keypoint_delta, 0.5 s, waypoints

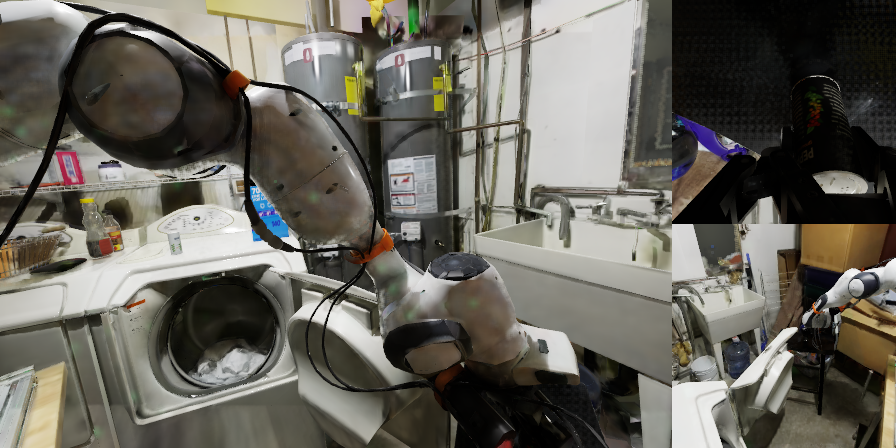R 283 431 368, 41 91 10, -24 0 97, 42. Camera 254, -1 17 99, 100 8 0

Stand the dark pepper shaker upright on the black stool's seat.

R505515500489501540508500463
